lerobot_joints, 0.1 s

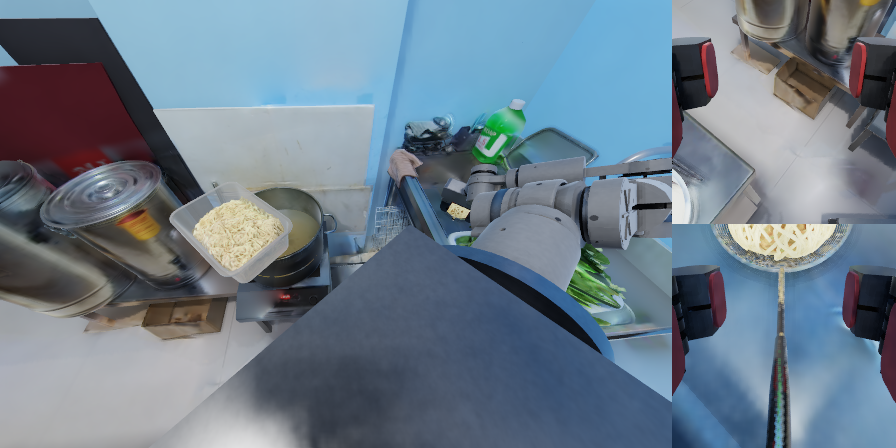R joints 49 -23 92 97 23 -60 -70, 259 -952 129, 8 -55 -83, -99 -15 1, 99. L joints 20 -80 -54 -115 19 -76 -155, 333 493 608, 78 -1 -62, -2 -100 0, 106. Torso joints 513. Base. Head -42 50. Camera 122 -40 876, 48 -44 -76, -67 -74 0
{"right_j1.pos": 49.2, "right_j2.pos": -23.1, "right_j3.pos": 92.1, "right_j4.pos": 97.3, "right_j5.pos": 23.0, "right_j6.pos": -60.0, "right_j7.pos": -70.1, "right_grip.pos": 93, "left_j1.pos": 19.8, "left_j2.pos": -79.8, "left_j3.pos": -54.4, "left_j4.pos": -115.4, "left_j5.pos": 19.0, "left_j6.pos": -75.7, "left_j7.pos": -155.0, "left_grip.pos": 100, "t1.pos": 513.0, "forward.pos": 0.0, "left.pos": 0.0, "turn_left.pos": 0.0, "pan.pos": -41.9, "tilt.pos": 50.0}

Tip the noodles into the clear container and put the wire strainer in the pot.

{"right_j1.pos": 51.6, "right_j2.pos": -23.0, "right_j3.pos": 88.8, "right_j4.pos": 94.9, "right_j5.pos": 22.6, "right_j6.pos": -58.2, "right_j7.pos": -69.7, "right_grip.pos": 84, "left_j1.pos": 19.8, "left_j2.pos": -79.8, "left_j3.pos": -54.4, "left_j4.pos": -115.4, "left_j5.pos": 19.0, "left_j6.pos": -75.7, "left_j7.pos": -155.0, "left_grip.pos": 100, "t1.pos": 513.0, "forward.pos": -0.1, "left.pos": 0.0, "turn_left.pos": 0.0, "pan.pos": -41.9, "tilt.pos": 50.1}
